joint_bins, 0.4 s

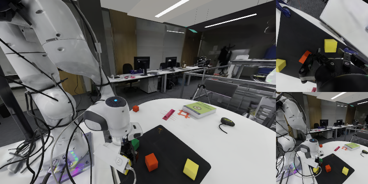R joints 26 -3 -69 -171 0 170 -78, 241 -204 61, 3 3 -100, -58 82 0, 74. Camera 174 -492 540, 42 83 -37, 88 -46 -3

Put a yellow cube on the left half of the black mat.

65 152 215 144 249 128 51 191
